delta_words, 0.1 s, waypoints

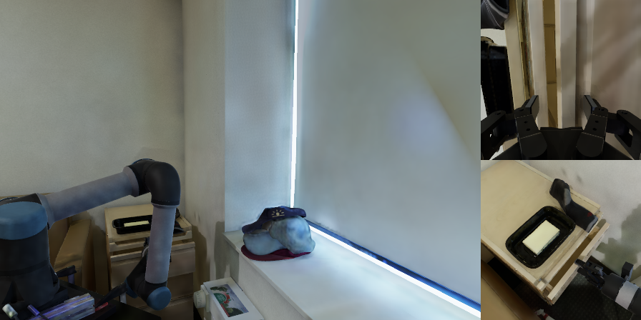R -429 593 1312, -42 31 85, 13 95 -28, 56. Camera 524, 0 12 99, 100 -1 0

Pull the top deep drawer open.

R right 6 down 4 away 9 tipnear 13 tipright 7 open 1
